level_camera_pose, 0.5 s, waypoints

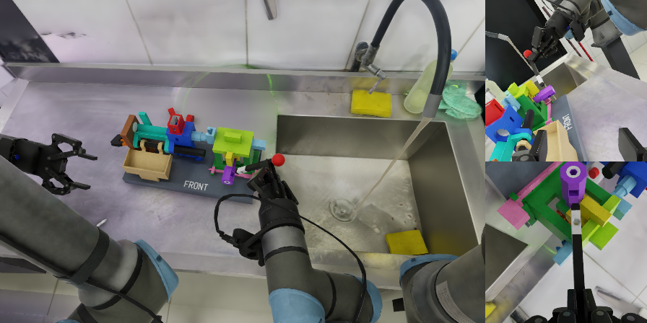R 31 590 307, -12 29 95, -68 -72 14, 10. L -386 632 323, 96 20 -21, -28 50 -82, 67. Camera 1020, -4 88 48, 100 4 0
R508647327488529595432428514010 L404658331596520479472550418067

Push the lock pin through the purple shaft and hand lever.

R508647327488529595432428514000 L405667320581554476441572463066
